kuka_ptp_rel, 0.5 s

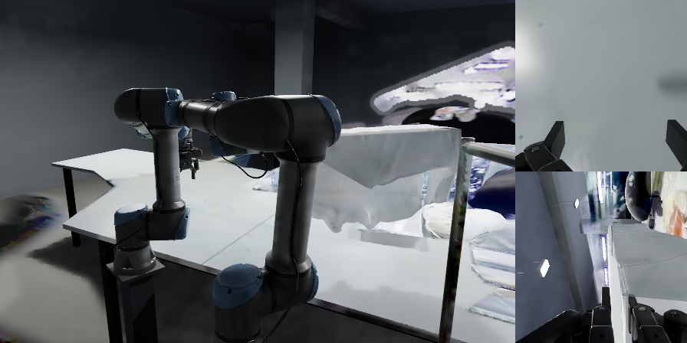R joints -12 -83 -98 -191 30 -82, 396 -199 506, 75 -66 10, 6 -7 -100, 14. L joints -38 -91 -108 -71 90 135, 397 606 191, 0 0 -100, -99 -10 0, 88. Camera -476 -927 674, 64 73 -24, 75 -66 0

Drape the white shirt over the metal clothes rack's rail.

R: PTP_REL {A1 -23.01, A2 -8.86, A3 19.46, A4 -20.72, A5 0.67, A6 8.29}
R: GRIP(0.0)
